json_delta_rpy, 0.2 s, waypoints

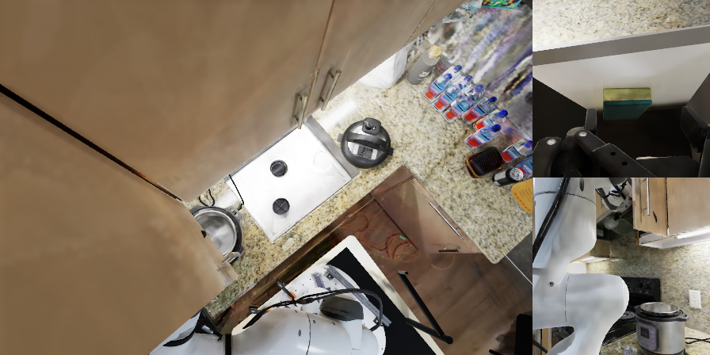R 581 205 861, 75 -21 -63, 27 96 1, 75. Camera 300 -9 1690, 17 -14 -98, -64 -77 0

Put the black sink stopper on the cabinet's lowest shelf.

{"arm": {"position": {"x": -36.4, "y": 3.4, "z": -28.3}, "rotation": {"roll": -0.7, "pitch": -0.7, "yaw": -1.0}}}
